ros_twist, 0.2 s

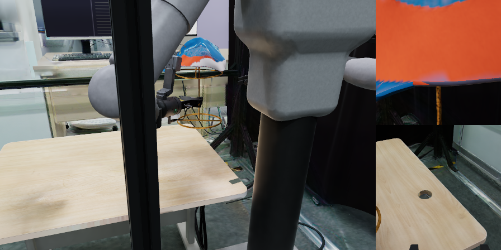R 452 -114 253, 45 84 -29, 88 -47 -1, 58. L 345 103 223, 60 -79 -11, -80 -60 2, 3. Camera -570 431 513, 89 -28 -37, -30 -96 1

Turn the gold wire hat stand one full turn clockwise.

right_twist: {linear: {x: -0.135, y: 0.125, z: 0.078}, angular: {x: 0.32, y: -0.11, z: 0.94}}
right_gripper: {position: 0.053}
left_twist: {linear: {x: -0.015, y: -0.043, z: 0.087}, angular: {x: 0.01, y: 0.02, z: -0.97}}
left_gripper: {position: 0.000}
